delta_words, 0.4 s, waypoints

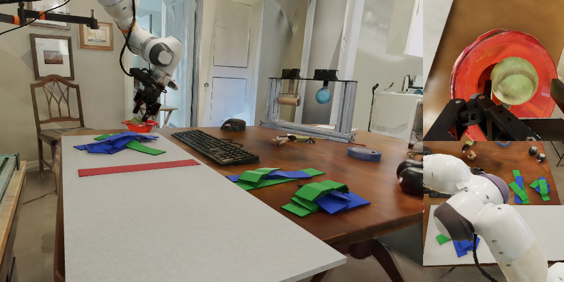R -292 178 1193, -44 90 2, -68 -35 65, 70. Camera 249, 1 22 98, 100 -5 0

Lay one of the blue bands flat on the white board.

R right 21 up 55 near 55 tipnear 2 tipright 4 close 1
